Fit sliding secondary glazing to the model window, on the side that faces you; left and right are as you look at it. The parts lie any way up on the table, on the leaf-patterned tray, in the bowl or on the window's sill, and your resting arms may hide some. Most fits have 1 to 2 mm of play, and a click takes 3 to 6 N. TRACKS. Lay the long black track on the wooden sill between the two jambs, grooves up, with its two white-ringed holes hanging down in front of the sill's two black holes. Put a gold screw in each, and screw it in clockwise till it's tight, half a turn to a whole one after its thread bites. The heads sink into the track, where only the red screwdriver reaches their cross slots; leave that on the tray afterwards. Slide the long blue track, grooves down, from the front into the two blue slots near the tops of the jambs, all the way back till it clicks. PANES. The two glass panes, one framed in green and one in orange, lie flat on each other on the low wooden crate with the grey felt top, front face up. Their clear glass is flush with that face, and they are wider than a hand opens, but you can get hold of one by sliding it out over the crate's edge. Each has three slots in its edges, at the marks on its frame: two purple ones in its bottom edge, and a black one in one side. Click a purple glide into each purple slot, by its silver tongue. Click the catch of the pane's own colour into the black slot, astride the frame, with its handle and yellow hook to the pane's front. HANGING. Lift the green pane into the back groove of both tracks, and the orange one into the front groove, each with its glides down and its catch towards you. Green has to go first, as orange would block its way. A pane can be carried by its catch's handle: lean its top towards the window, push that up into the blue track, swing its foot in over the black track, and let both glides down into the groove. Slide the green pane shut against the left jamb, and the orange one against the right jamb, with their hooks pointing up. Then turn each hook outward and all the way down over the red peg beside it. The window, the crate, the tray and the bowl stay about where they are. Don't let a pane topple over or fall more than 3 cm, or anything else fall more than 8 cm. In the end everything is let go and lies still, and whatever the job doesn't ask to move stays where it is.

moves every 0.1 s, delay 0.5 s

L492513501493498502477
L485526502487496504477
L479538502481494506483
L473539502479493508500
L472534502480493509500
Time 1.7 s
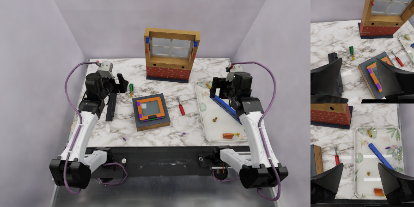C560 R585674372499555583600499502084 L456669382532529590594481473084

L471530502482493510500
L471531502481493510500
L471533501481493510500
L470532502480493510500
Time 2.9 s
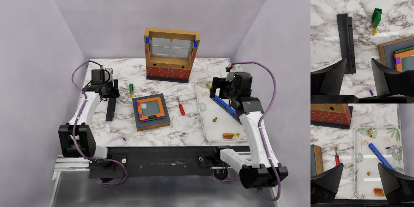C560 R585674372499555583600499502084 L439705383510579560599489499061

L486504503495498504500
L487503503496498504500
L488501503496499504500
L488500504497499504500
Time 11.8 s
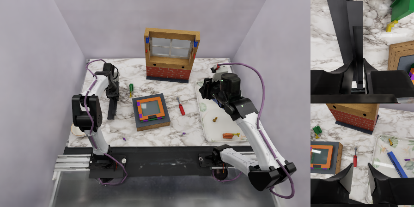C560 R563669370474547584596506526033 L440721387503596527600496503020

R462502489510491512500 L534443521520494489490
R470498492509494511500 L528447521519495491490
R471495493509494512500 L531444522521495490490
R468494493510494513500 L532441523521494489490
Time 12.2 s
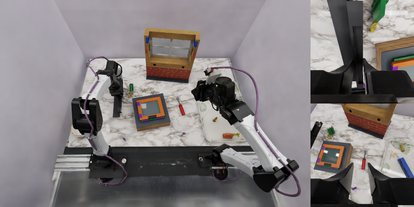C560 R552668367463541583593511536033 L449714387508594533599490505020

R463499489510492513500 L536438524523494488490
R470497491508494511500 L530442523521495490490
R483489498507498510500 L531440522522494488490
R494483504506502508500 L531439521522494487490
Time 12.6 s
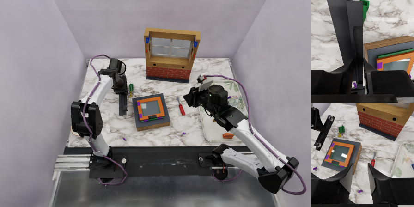C560 R542673363452535580587515546033 L457708388512591540598483508020

R499484505505503506500 L536436520524493485490
R500489504504502505500 L528441519522494487490
R500491503503502504500 L532442515522495485490
R500492502503502504500 L533445512521495482490
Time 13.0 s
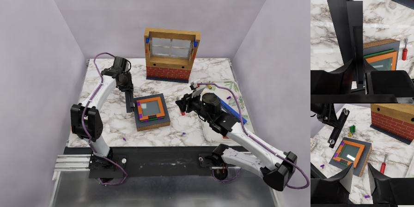C560 R532678358441529576581518556033 L467701390518586548596475509020

R500493502502501503500 L533449509520495482490
R500495501 L537453503519495479490
R500497500 L542454499519496476490
L534457501518496478490
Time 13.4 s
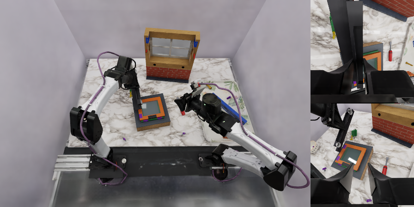C560 R531676359441524577581520556033 L476693391525579557593465509020

L535456499518497475490
L537455498519498472490
L532456499518498475490
L535454496518499473490
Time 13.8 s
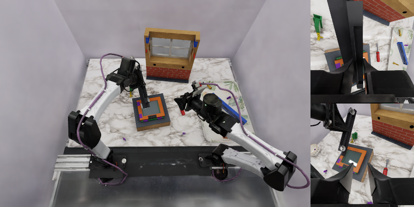C560 R531674360441521578581521555033 L486688390533570563587452508020

L541450495519500471490
L533451497518499474490
L534450495517499473490
L531447498517498473490
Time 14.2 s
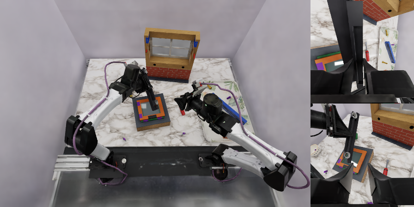C560 R531673360441520578581521555033 L495688385542561567578438507020

L529448497517498473490
L521449501516497477490
L518448502516497479490
L515448503516497480490
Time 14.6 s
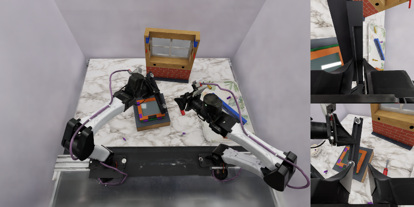C560 R531673360441520578581521555033 L505688379553550569567426502020

L514451502515497481490
L512454501514497482490
L511454502513497483490
L509455503513497484490
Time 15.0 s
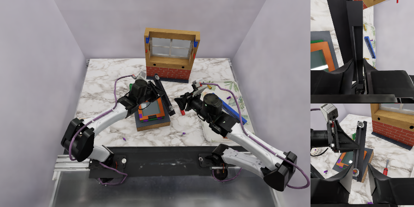C560 R531673360441520578581521555033 L513688376560539570556417499020

L509457503513497484490
L509459502512497485490
L507462503511497486490
L505462505510497488490
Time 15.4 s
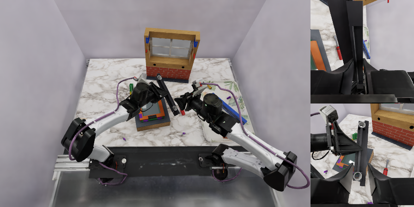C560 R531673360441520578581521555033 L517686374563531571548412496020

L502464506510497489490
L501466507509497490490
L501468506509497491490
L501469506509497492490
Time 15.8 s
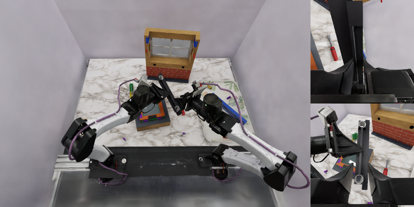C560 R531674360441521578581521555033 L520684373565525572542410494020

L501471505508498493490
L501475504507499494490
L501479502505499495490
L501483502504500496490
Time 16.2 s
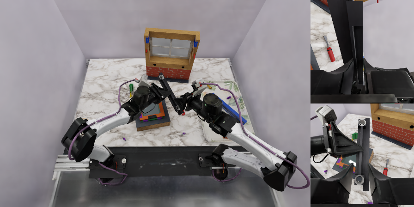C560 R531674360441521578581521555033 L520682373565522573539408493020

L500487501503500497490
L500490500
L500492500
L500494499
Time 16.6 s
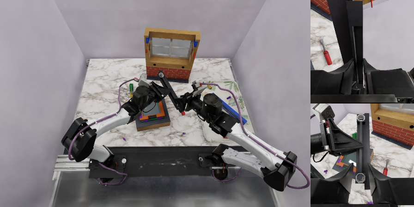C560 R531674360441521578581521555033 L520678374564516575536407489020

L500495499
L501497499
hold
hold
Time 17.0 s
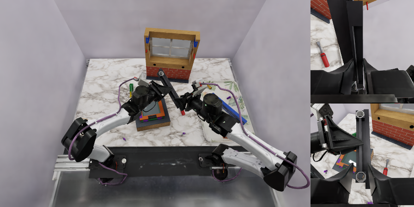C560 R531674360441521578581521555033 L521676374564513576534407487020

L500502500
L500502500
L500502500
L501502500
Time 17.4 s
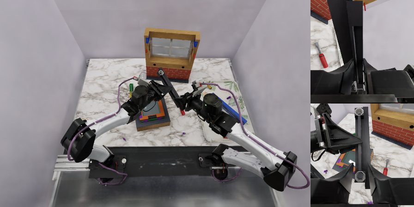C560 R531674360441521578581521555033 L521674374564511576533407486020

L500502500
L500502500
L500503500
L500503500
R495500506501501500500 L500503500
R491500511 L500503500
R489499515501501499500 L500503500
R488496515 L500503500
R490491513503501501500
R493490511504501501500
R494490511504501501500
R494491512504501501500
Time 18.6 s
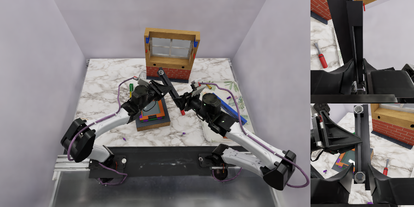C560 R530675361441523578581521555033 L521674374564511576533407486020

R494492513504502501500
R495493512504502501500
R496494509503501501500
R498495506
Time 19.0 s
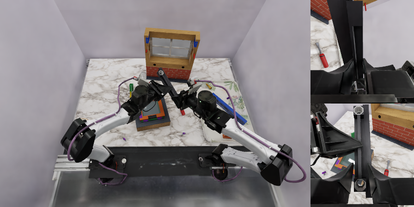C560 R527676364442524578581521555033 L520675374564512576534407487020

R499495505
R498495504
R498495504
R498496503
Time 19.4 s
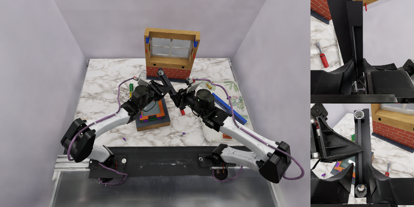C560 R526676366442522578581520555033 L520675375564513576534407487020

R499497502
R501498501
hold
hold
hold
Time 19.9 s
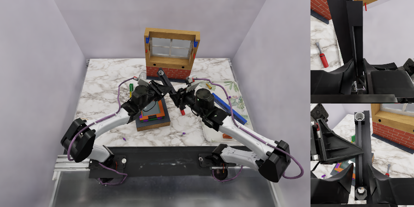C560 R525675366442521578581520555033 L520675374564512576534407487020

hold
R500500500500501500468
R500500500500501500468
R500500500500500500480
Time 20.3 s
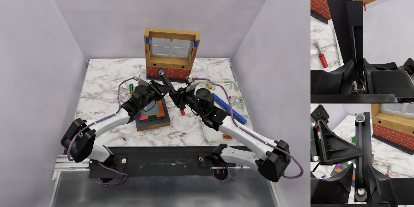C560 R525674367442520579581520555033 L521674374564512576533407486020

R502501501500501499494
R502501501500501499494
R501501500500501499494
hold
R502501501
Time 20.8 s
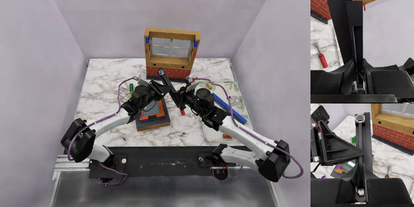C560 R525674367442520579581520555008 L521674374565511576533407486020

R502501501
R502501501
R502501501
R502501501
R502501501
R502501501
R502501501
R502501501
R502501501
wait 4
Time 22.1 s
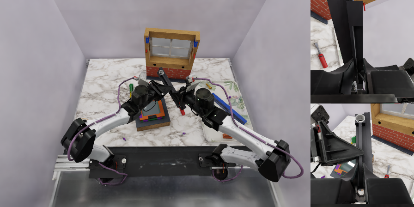C560 R525674367442520579581519555008 L521674374565511576533407486020

hold
L492500491499500501521
L486499484499500501521
L485500483499500501520
R495497498500497503494 L483501481
R492494497501496504494 L485505483
R492493497501495504494 L486512483496500504500
R492494498501496504494 L487515484496500504500
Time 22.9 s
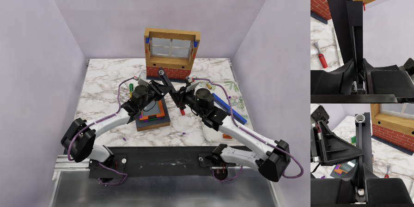C560 R526675367444521580582518553008 L520674374565511576532406486029

R493494498501496504494 L490515486496500504500
R495494499501498503494 L491516488496500505500
R497494500501499503493 L491516489495500505500
R499496501 L490516490496500505500
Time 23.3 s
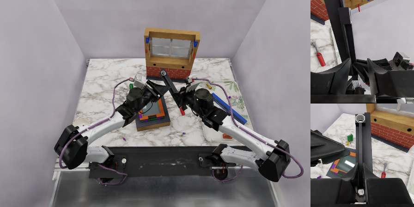C560 R527676367446523581584517551008 L516669370565507576530406483040

R500497501 L490516489496500505500
L492517492496500505500
L494518494496500505500
L496518496496500505500
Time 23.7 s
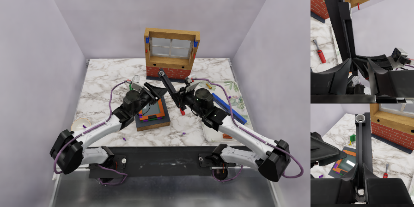C560 R525675367443522579582518554008 L514669366565506576529406483040

L497519496495500505500
L497517496496500505500
L497516496496500505500
L497514497497500504500
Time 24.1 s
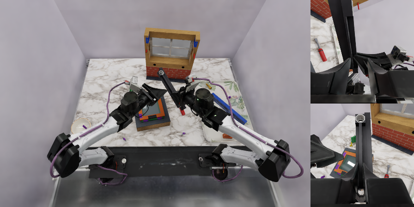C560 R525674367442521579582519555008 L512668364565506576529406483040

L498510498498500503500
L499505499
hold
hold
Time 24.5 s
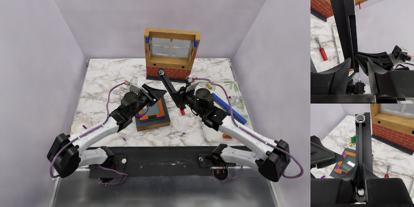C560 R525674367442521579582519554008 L512670364565508575530406484040

L500498500
L500498501
hold
hold
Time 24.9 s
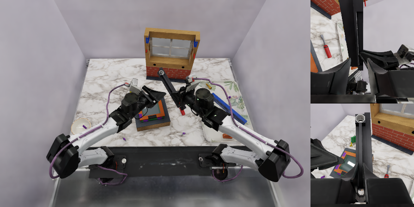C560 R525674367442521579582519554008 L511673363565513575533407487040

hold
hold
hold
hold
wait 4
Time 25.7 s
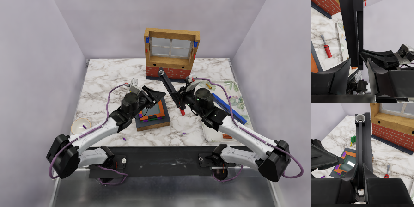C560 R525674367442521579582519554008 L511673363565513575534407487040

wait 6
R504504509506497494493
R508508519512495489493
R511511527517493484493
R509514530520491482493
R507515528521488480493
R505512527523487480493
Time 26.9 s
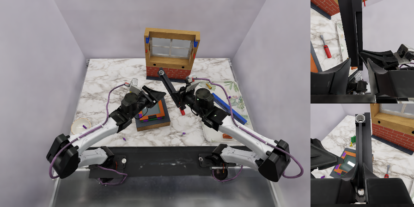C560 R525674367442521579582519554008 L511673363565512575533407486040

R505509526524486480493
R504507526525486481493
R503507525526486481493
R502508524526487481493
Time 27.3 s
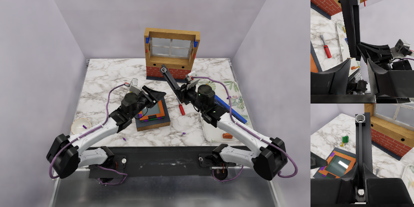C560 R530678376443520580582502558008 L511673363565512575533407486040

R500509522526487481493
R499508521527488481493
R497507520527488481493
R497508519528489481493
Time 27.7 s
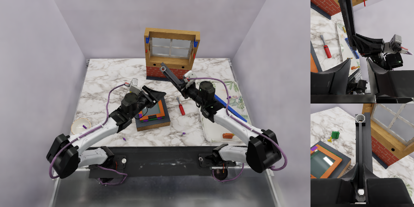C560 R533683385439517577574477564008 L511673363565512575533407486040

R495508518528490481493
R494507517528490482493
R493507516528491482493
R492506515529491482493
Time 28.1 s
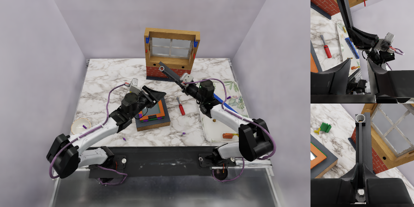C560 R535687394434514574561452563008 L511673363565512575533407486040

R490504515530492483493
R488502515531492483493
R487499515531492484493
R487495516532492484493
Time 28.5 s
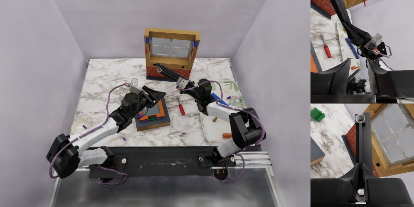C560 R534693401429511570545430556008 L511673363565512575533407486040

R486493516532492484493
R487495516532492484493
R489497517530493485493
R492498516526494487493
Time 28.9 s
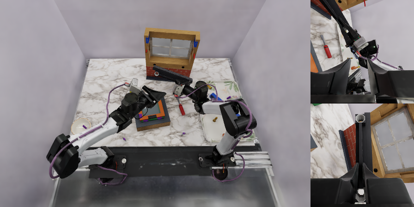C560 R532700405426509566528414543008 L511673363565512575533407486040

R495496514522495490494
R498492511516496493493
R500490509512497496493
R501491507508498498493
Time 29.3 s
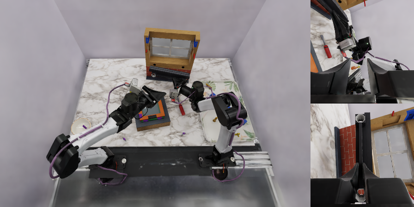C560 R528703411422505562511403522008 L511673363565512575533407486040

R501494507505498499493
R501498507503498499493
R501500507
R501502506
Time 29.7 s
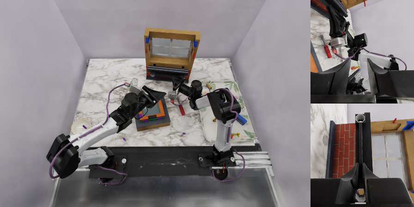C560 R527705416420503560501400506008 L511673363565512575533407486040

R500503503
R499505500
R498504499
R499504499
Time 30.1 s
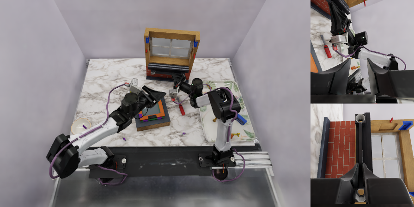C560 R528702419419500559500400501008 L511673363565512575533407486040

R499504499
R499504499
R499504500
R500504500
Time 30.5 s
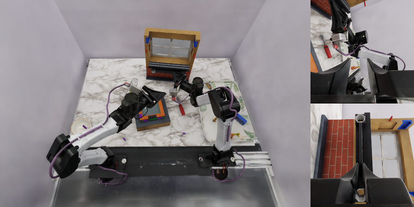C560 R529702421419500559501400500008 L511673363565512575533407486040

R500502500
hold
hold
hold
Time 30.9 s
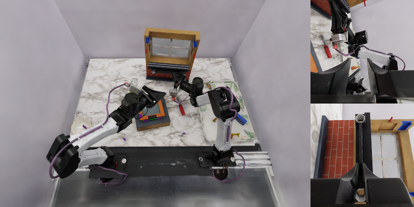C560 R528702420419500558500400500008 L511673363565512575533407486040

hold
R501498501501500500493
R501498503
R502498504502500501493
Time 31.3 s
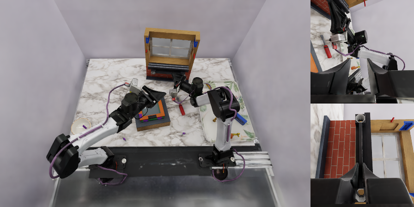C560 R528703420418501558500400500008 L511673363565512575533407486040

R502498505
R502500504502500501493
R502499504503500501493
R501496503504500501493
R501494502504500501493
R501493500503500501493
R500492500503500501493
R500493500503500501493
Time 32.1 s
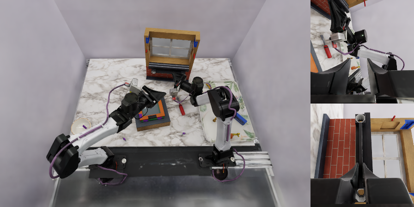C560 R529704422419501558500400500008 L511673363565512575533407486040

R500493500503500501493
R500493500503500501493
R500494500
R500496500
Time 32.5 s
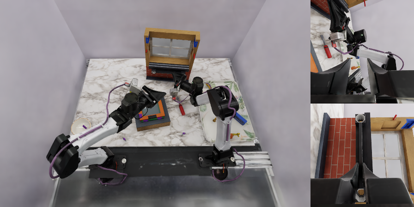C560 R529704422419500558500400500008 L511673363565512575533407486040

hold
hold
hold
hold
R500500501
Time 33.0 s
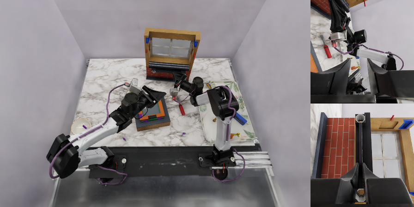C560 R529703422419498558500400498008 L511673363565512575533407486040

R500500502
R500500503
R501502504
R501504503
R501506503
R500507503
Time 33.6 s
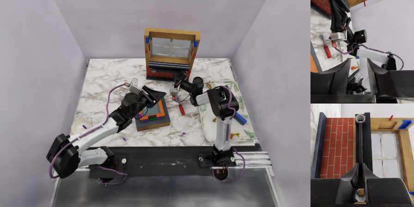C560 R529702423419498558501400497008 L511673363565512575533407486040

R500508503
R500509504
R500509504
R500510504497500499493
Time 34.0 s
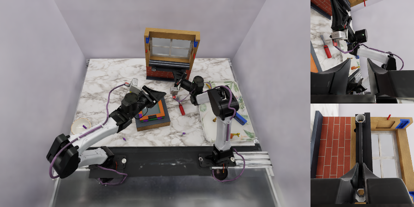C560 R529701424419496558501400495008 L511673363565512575533407486040

R500510503497500499493
R500511502496500499493
R500512502496500499493
R500512501496500499493
